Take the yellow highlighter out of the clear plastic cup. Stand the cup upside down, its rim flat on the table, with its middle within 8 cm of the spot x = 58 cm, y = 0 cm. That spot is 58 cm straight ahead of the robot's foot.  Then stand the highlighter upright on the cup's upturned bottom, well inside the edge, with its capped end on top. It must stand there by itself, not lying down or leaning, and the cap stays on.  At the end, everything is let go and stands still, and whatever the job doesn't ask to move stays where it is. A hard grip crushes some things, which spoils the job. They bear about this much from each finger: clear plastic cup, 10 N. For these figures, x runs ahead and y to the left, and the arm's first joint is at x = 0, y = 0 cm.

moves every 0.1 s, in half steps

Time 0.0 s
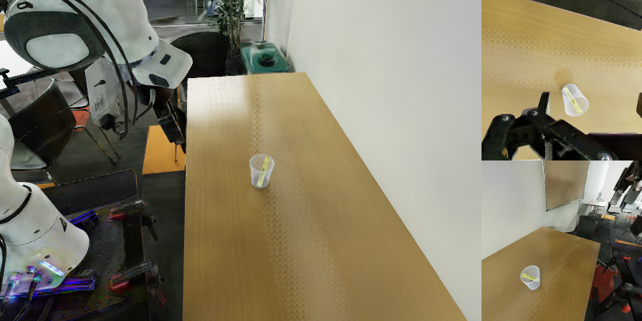C544 R464598376511595528462478590088e347514315

R518518516497494500460
R536534532494488501460
R554550548493484500460
R549542541493486500460
R557544547492484501460
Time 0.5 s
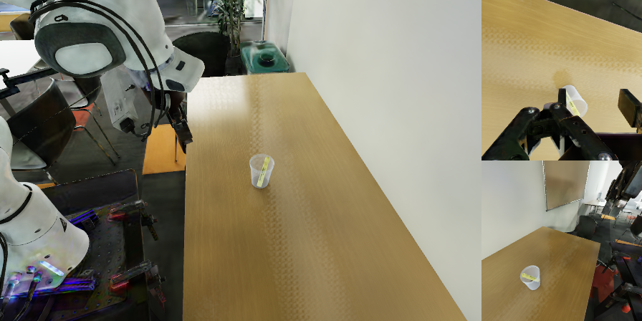C544 R468605380509596526457480588053e355510318

R563544549492482501468
R571548558490480500478
R558538546493484500487
R560542550493484500500
R563544552493482500500
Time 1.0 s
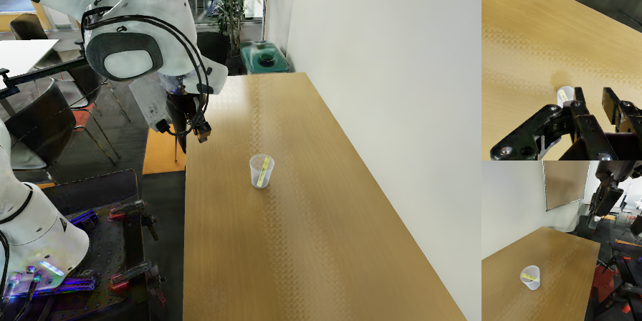C544 R476613387506597522449484585026e372504326

R569548558493480500500
R557538547494484501500
R560542550493484500500
R565546553493484500500
R570552560493480500500
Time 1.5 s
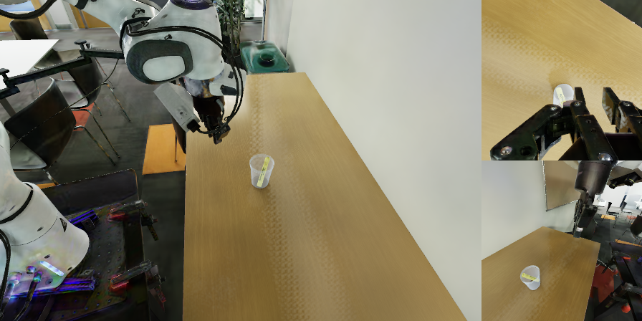C544 R485621395503598518441487580026e387503335

R557540547494484498500
R561544548494484498500
R565546551494482498500
R571550558491480498500
R558540546494484498500
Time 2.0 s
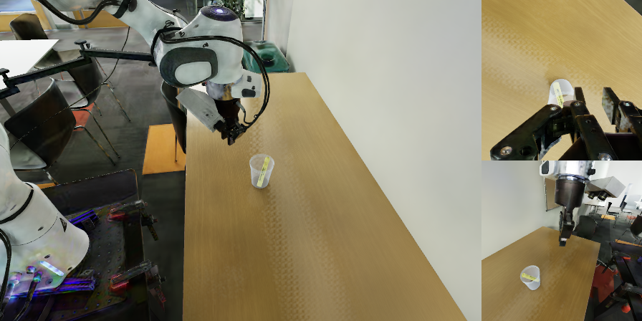C544 R493629403501599514434490575026e401505344

R561546548492484497500
R566548549492482497500
R573552556490480497500
R559540544492484497500
R561544548491482498500
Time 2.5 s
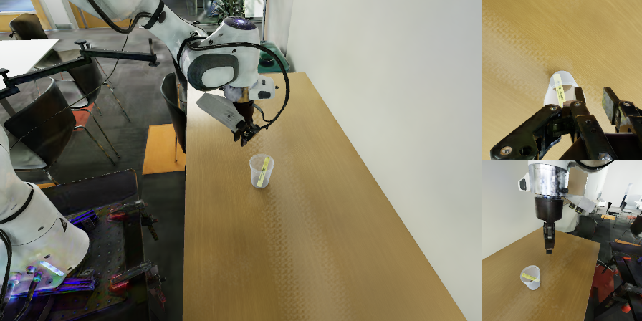C544 R502637411500600510428493569026e413511353

R563548549491480498500
R569552554491478498500
R555540543493484500500
R557544545492484501500
R558546546490482503500
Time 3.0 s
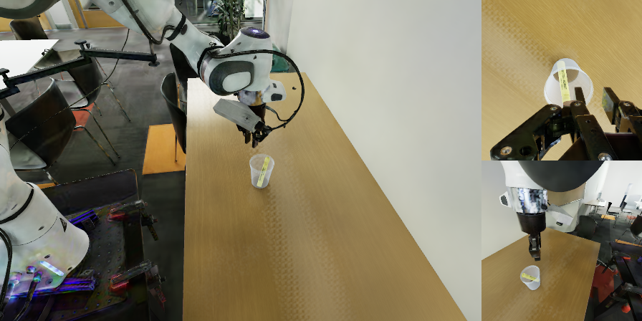C544 R511646419501600506422497563026e423518361

R563550552489478502500
R550538540490484503500
R549546539490484503500
R545548536490484503500
R544548535490484503500
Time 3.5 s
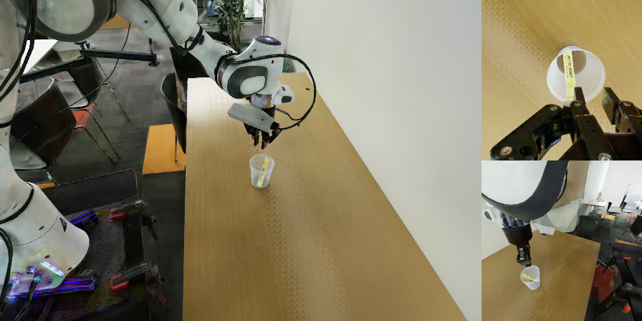C544 R519654426500600502417499556026e432527368

R539540529493488502500
R531538523493490502500
R522534514494492501500
R517530510496492502500
R512524507496494502500
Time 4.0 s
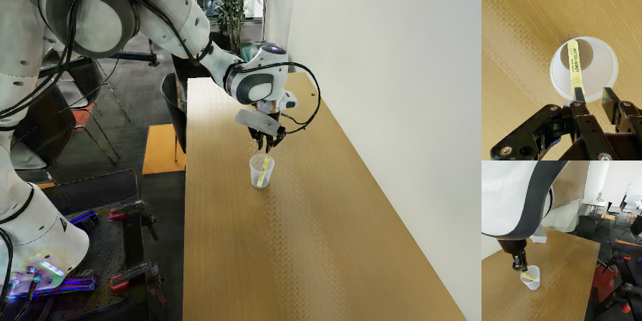C544 R522662429499600500415499552026e437535372

R512520507497494500500
R511518506497494500500
R511516506497494500500
R511516506497494500500
R511514506
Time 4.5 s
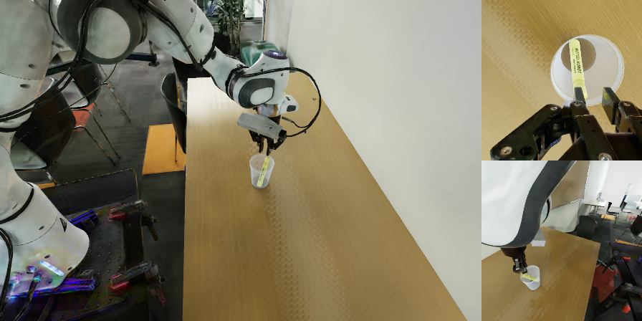C544 R523665430499600499414499552026e438537373

R508510506
R506504505
R508500503
R508498503
R506498502
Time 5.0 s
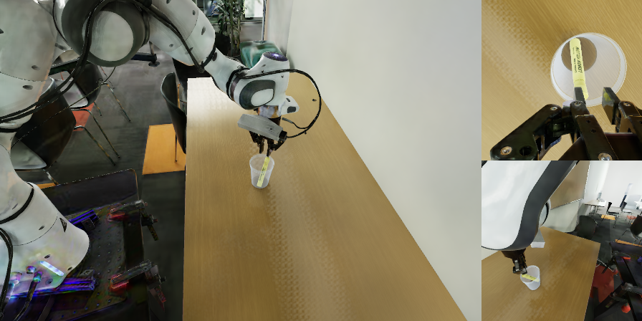C544 R524666430499600499414499551026e439539374

R506498502
R504498501
hold
hold
hold
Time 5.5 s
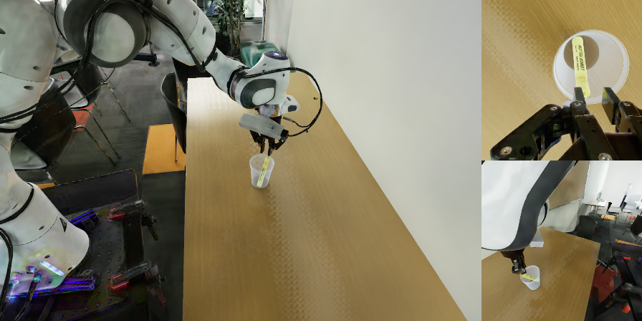C544 R524666430499600499413500550026e439539374

hold
hold
hold
R498518496
R498536493
R499548492
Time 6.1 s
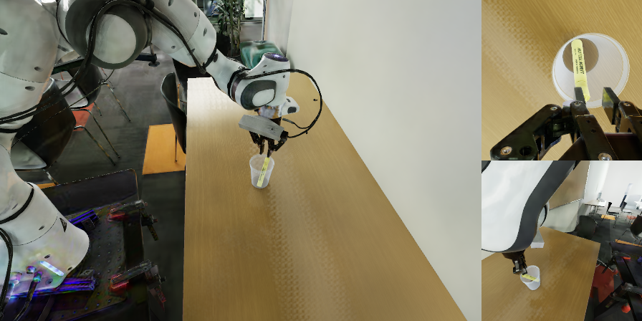C544 R523668430498600498413499550026e440540374

R500554493
R506550499
R509544504504500495500
R512528507504500495500
R512522507505500494500
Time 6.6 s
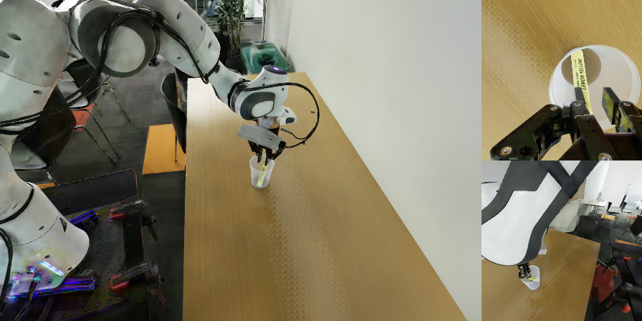C544 R522676428496600496413498550026e442544376

R512520507505500494500
R511520506505500494500
R511522506504500495500
R511522506504500495500
R512524507505500494500
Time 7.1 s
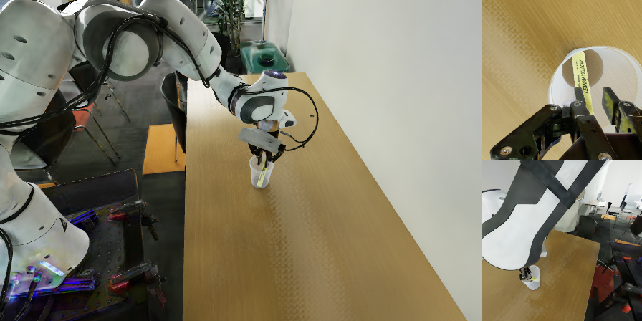C544 R522679428496600496413499550026e443546376

R512520507505500494500
R511514506505500494500
R511508506504500495500
R511504506504500495500
R511502506504500495500
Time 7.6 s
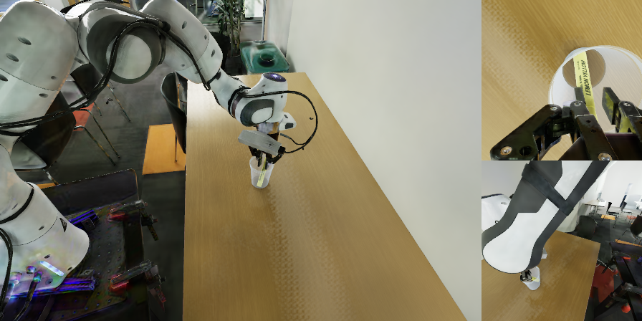C544 R523681428497600497413499550026e443547377

R509502504504500495500
R508502503
R503502502
hold
hold
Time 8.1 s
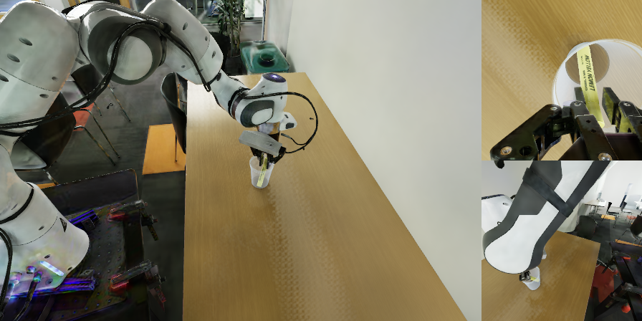C544 R524682429499600498413500550026e443548376

hold
hold
R497500498
R497500498
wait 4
R498496499500500500474
R498496499500500500474
R498496499500500500476
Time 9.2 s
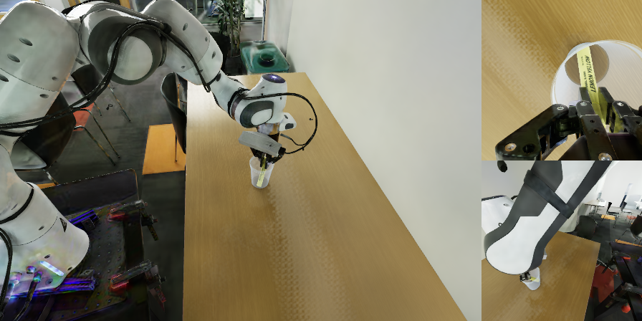C544 R524682429499600498413500549016e443548376

R498496499500500500484
R498496499500500500484
R498496499500500500484
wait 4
R500454500
R500410500
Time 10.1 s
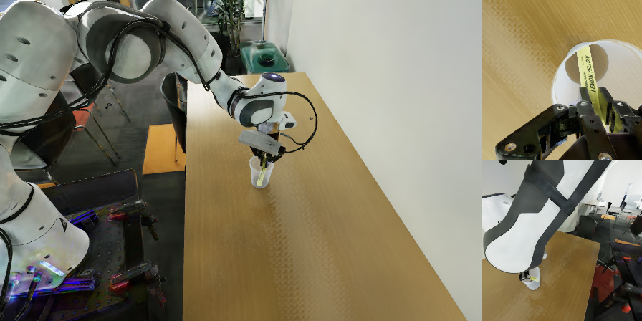C544 R524680429500600499413500549016e442546376

R498370499
R492344494
R481346486499498504490
R473356483500496503490
R454396468509490502490
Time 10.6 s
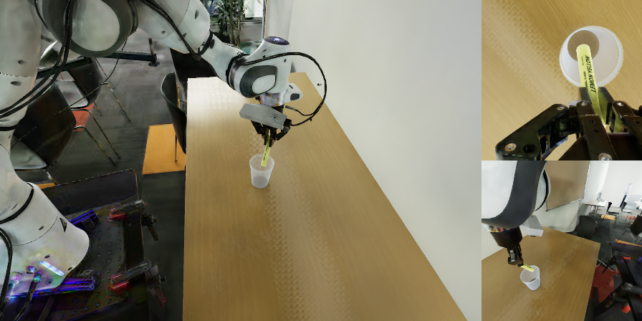C544 R526653430502600501412501548016e435532370

R435432459514486501490
R417472448524480498490
R409496445532478494490
R423504453528482496490
R423508450528482493490
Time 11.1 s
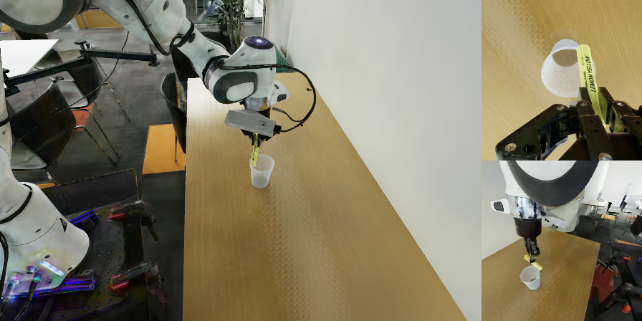C544 R513649422504599515407498536016e427520359

R423506453530480493490
R437502463526482492490
R438512459526484492490
R438520459526484492490
R448522466523486492490
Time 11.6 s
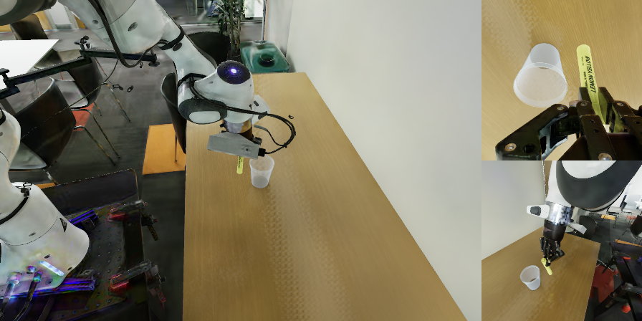C544 R500653414505595532403497524016e423514351

R451536466520486493490
R455544469520488493490
R457548473520488493490
R462560477519490494490
R472564484518492496490
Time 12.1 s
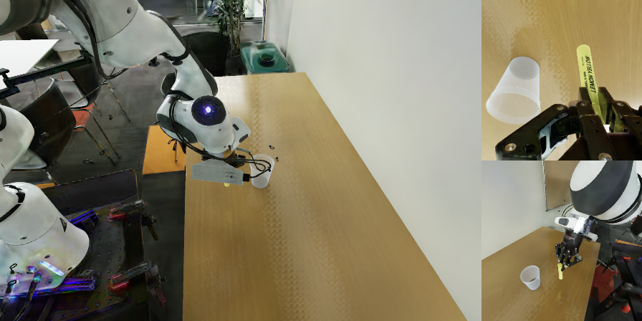C544 R488661405506591542401500514016e425515344

R481562496517494498490
R491554506516496499490
R504546515513498500490
R512540521513500500490
R518534526511504498490
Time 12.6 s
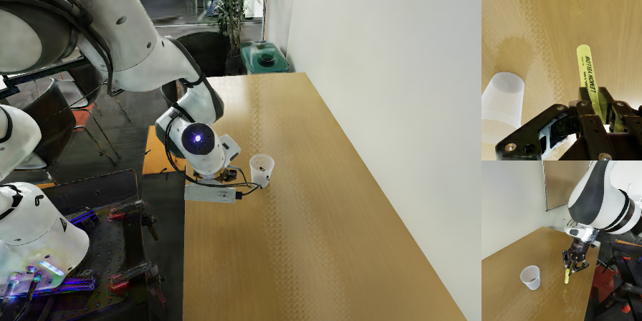C544 R483671401504589545400500508016e433520338

R523528529511504498490
R526524529510506500490
R529522529510506500490
R527522527510506500490
R527522527510506500490
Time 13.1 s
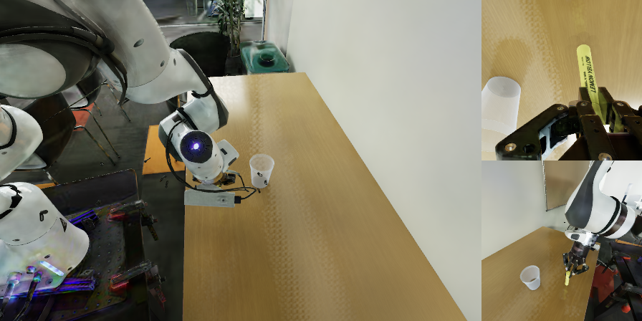C544 R482675401504589546400501507016e438524335

R527518527510508503490
R527512527510508503490
R530506527509508502490
R528502526507508500490
R528502526507508500490
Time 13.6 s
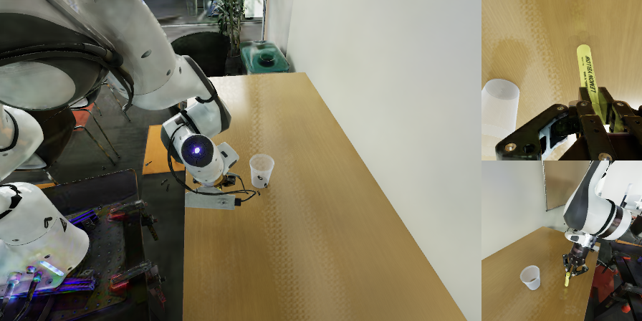C544 R482676401504588547400501508016e441526334

R527502525507508500490
R523502522507506500490
R516504515504504501490
R510504507
R503502502
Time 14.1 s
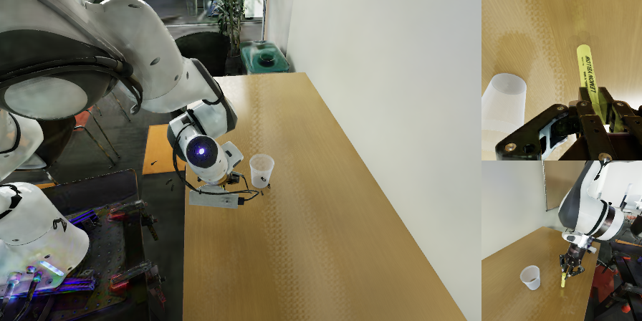C544 R485677405505587550401500511016e443528333

hold
R498498496
R498498496
R498498496
R498498496
R498498496
R498498496
R498498496
R498498496
R496506495
R496510495
R496512495
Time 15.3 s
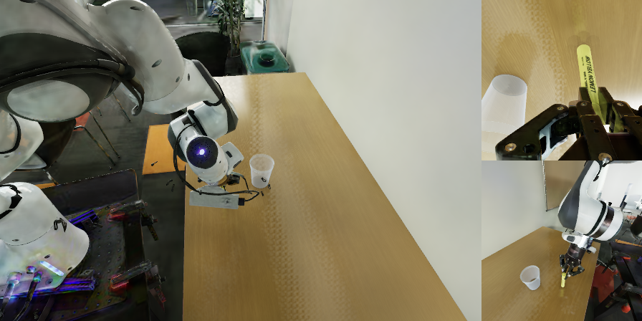C544 R485677404506587549401501510016e443529333

R497518498499500502490
R496522499
R496522502
R498524503
R501524506
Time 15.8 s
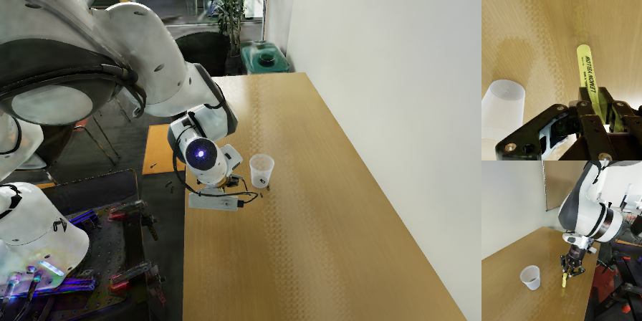C544 R485679403505588548400501510016e444530333

R502520507
R506516509
R506514509
R507510508
R507510508
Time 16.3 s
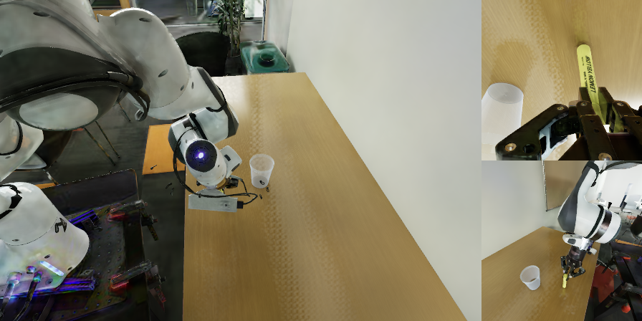C544 R484680403505588548400500509016e445531332

R507508508
R507508508
R504506505
R502504504
hold
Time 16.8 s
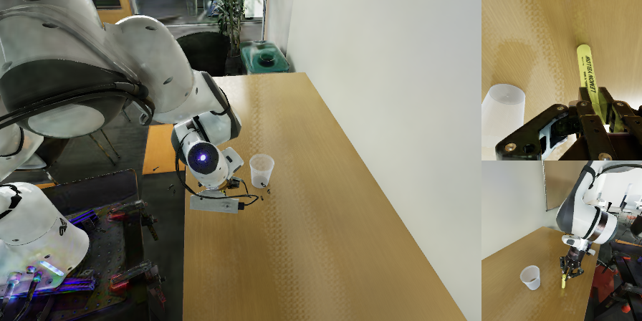C544 R485681404505587549401500511016e447533331

hold
hold
hold
hold
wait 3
R497498500497500500540e496494509
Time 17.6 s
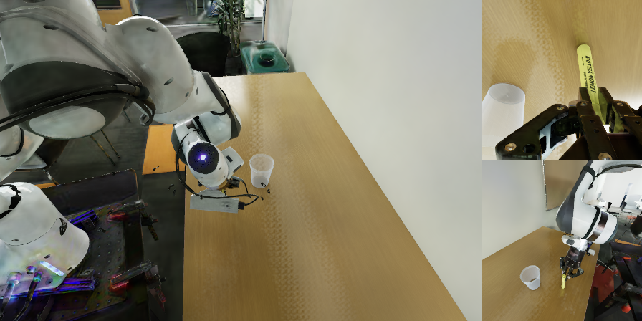C544 R485681404505587549401500510016e447533331

R497498500497500500540e496494509
R498498499497500500540
R497498500497500500537
R497498500497500500528
R497498500497500500520
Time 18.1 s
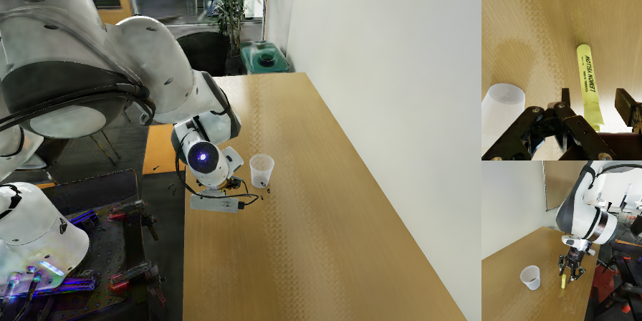C544 R485681404505587548401500511056e447533332

R498498499499500502511
hold
R499498494
R500498493
R501496496
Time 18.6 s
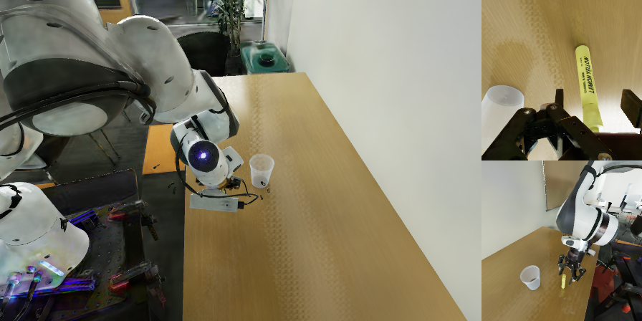C544 R485682404505588548401499511062e447533332

R501496498
R499496502
R498496503
R496498505
R498456493
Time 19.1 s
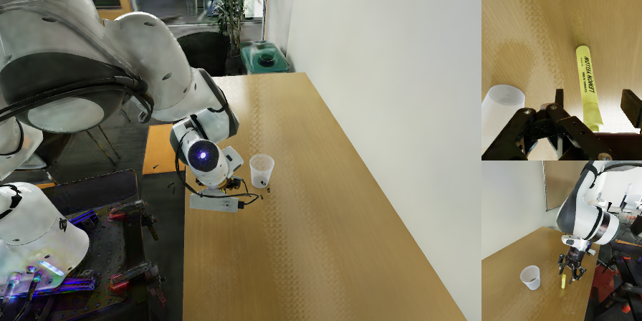C544 R485681404505588548401499511062e445531333

R499416482
R516392479508500499526
R530382480514500495526
R550406490528500493524
R567436497538500493515
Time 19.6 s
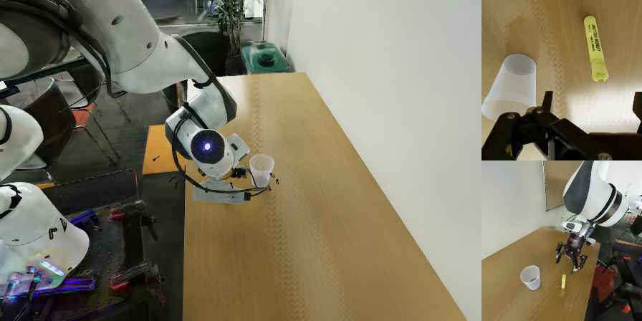C544 R490664403505583556400499510085e433519334

R574470500546500495506
R583492509553502492500
R588508518554502491500
R594520525554504491500
R591538528549504491500
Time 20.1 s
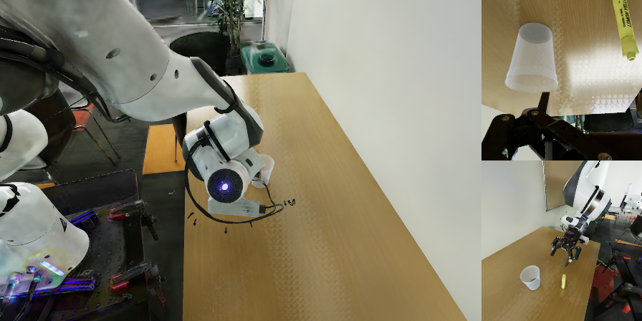C544 R500661403505565576400498508088e437524324

R591550528546504492500
R587570524537504490500
R583586522532504491500
R574600518522504491500
R565604516515504494500e570642452
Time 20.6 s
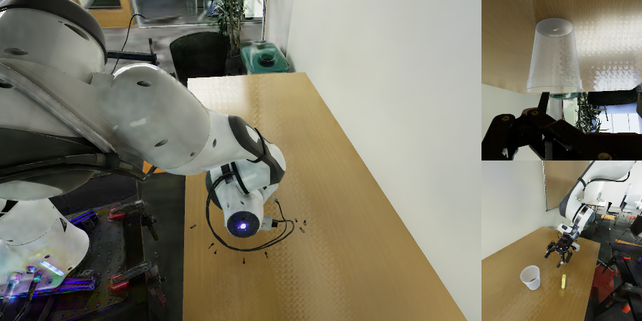C544 R509670405506551586400498509088e449540315

R556600515509504494500e559632461
R545576513508504493500
R544568508503506492500
R542562501500506493500
R540560500499506492500e521580471
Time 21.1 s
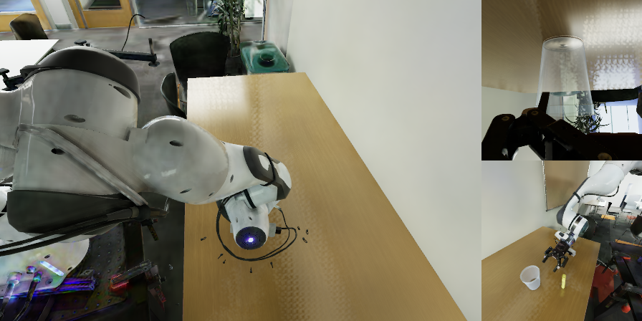C544 R513680408506548588400497508088e455553312

R537558497498506493500e518580469
R533556499499506494500
R533548502501508496500
R534542501502508497500
R534540501502508497500e507574460
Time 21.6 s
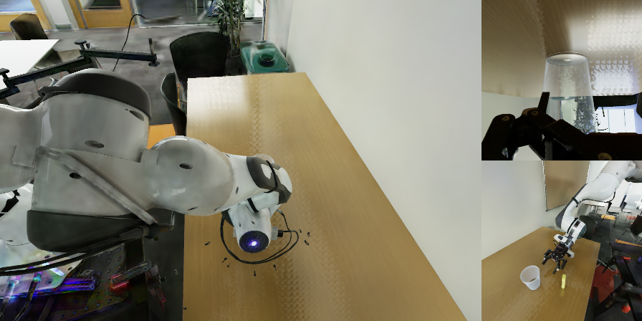C544 R514686408505549587400498506088e457559311

R533540499501508496500e505574459
R531534498502510497500
R531526498502512497500
R530522497502512497500
R530518497502510497500
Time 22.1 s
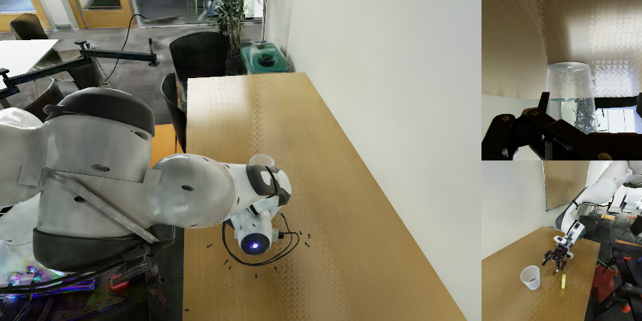C544 R515688408505548587400498506088e458564308

R528516499501510496500
R527516497501510496500
R520516500502508497500
R510516500
R502514501
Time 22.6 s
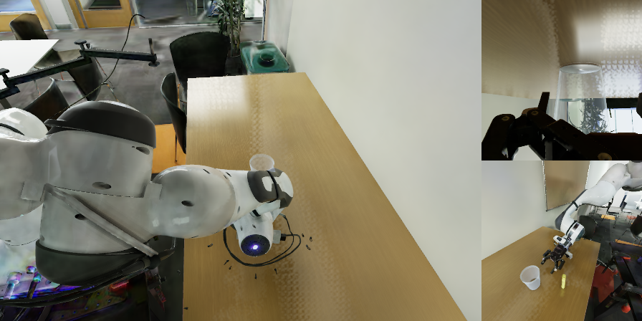C544 R518690407509548587401499511088e458567306

R499510502
R498502503
hold
R499494502
R498496499
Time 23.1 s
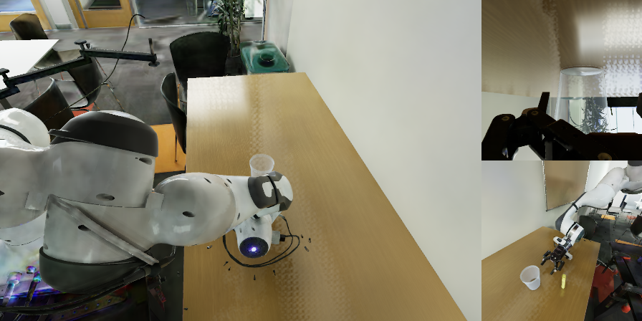C544 R518690408510547588401500511088e458569305

R497498498
R496498495
R495498496
R495498496
R495498496
R495498496
R495500496
R494500498
R494502498
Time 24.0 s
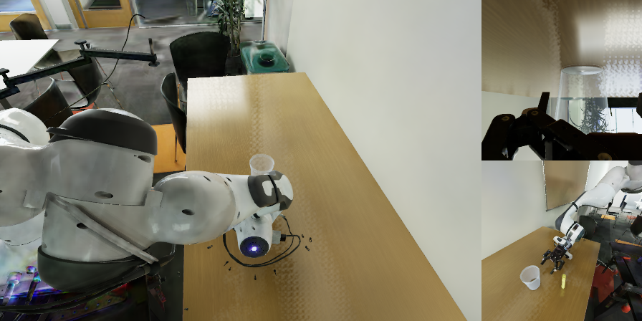C544 R519690408510547588401501511088e458569305

R496502499
hold
hold
hold
hold
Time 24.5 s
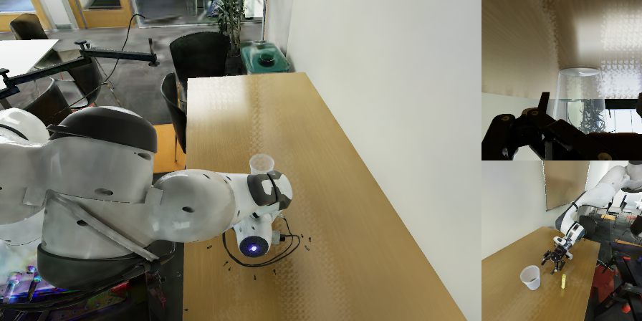C544 R518690408509548587400501510088e458568306

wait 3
R505504524
R508508546
R512512568503502502500
R518516580e518560523
R521518563e514564508
R524520558504506501500
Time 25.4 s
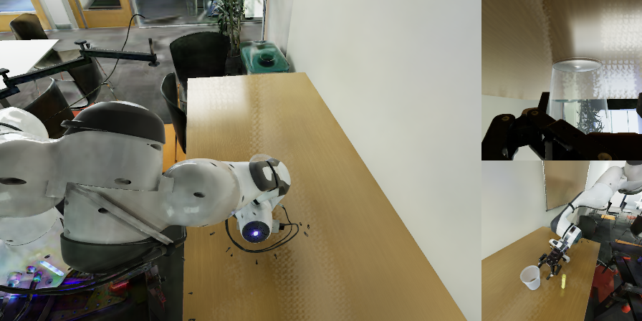C544 R517690418507549587400499508088e460570311

R524522548504506501500
R525520536506508499500
R524520535503506500500e503568490
R522518534503506500500e502566487
R521514526504506498500
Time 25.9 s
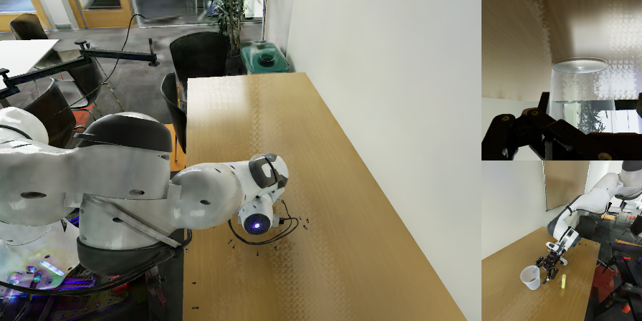C544 R518692424506549587400499508088e461576312

R522512524506508499500
R523510519506508499500
R523510519504506498500
R522510521504506498500
R521510523504506498500e499550492
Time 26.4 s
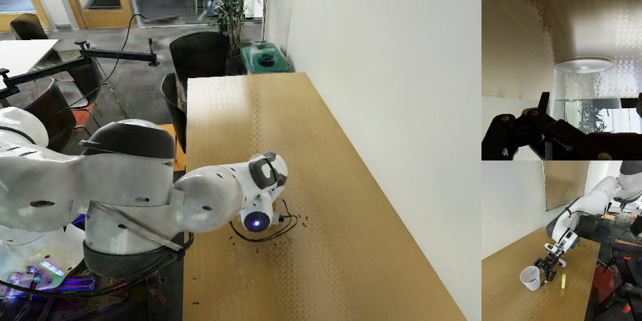C544 R519693427507548588400499508088e462579312

R519512524501506498500e500550493
R520512520503506500500
R520510513503506500500
R520508507504506498500
R520508503504506498500
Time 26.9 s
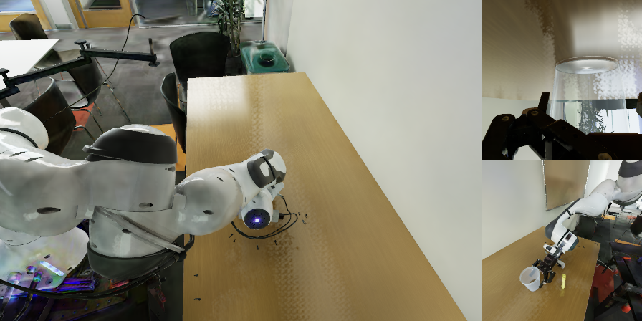C544 R519693429507548587400499508088e462581313

R519506504504506498500
R519506504504506498500
R515506504503506500500
R512504501
R506502499
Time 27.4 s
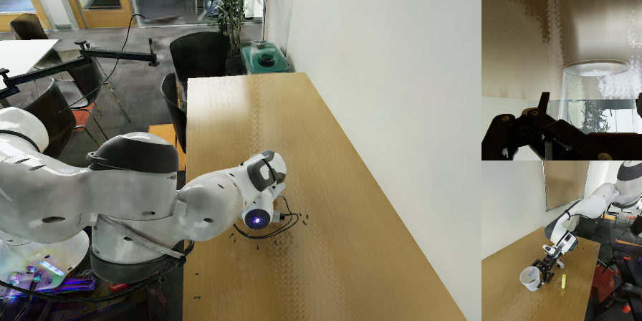C544 R521694430509547588401499510088e462584312

hold
hold
hold
R497498500
R497498500
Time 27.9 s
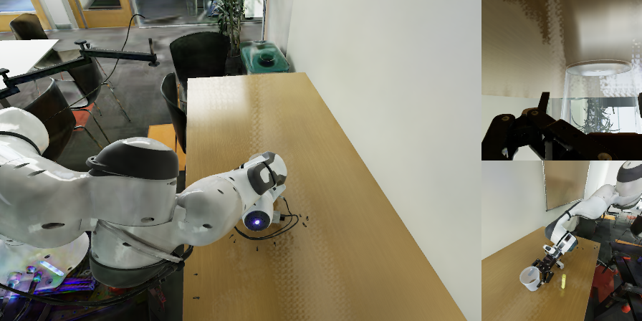C544 R522694430510546588401499512088e462586311

R496500499
R496500499
R496500499
R496500499
R496500499498498499489
R496500499498498499489
R496500499498498499491
hold
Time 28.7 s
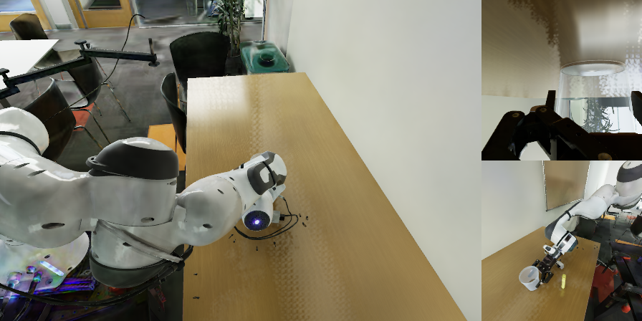C544 R521694430510546588401499511077e462586311

hold
hold
hold
hold
hold
hold
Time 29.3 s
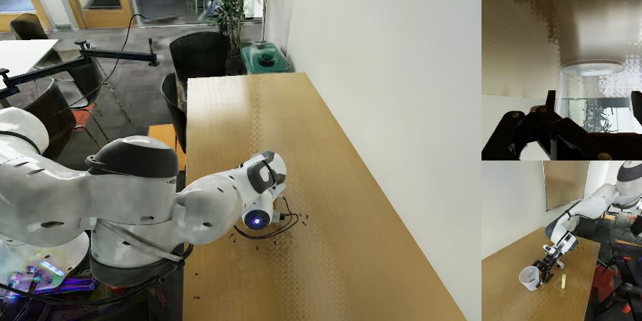C544 R521694430509547588401499511077e462584311

R500454497
R498406499
R500410500
R498428496
R496460492501504506500
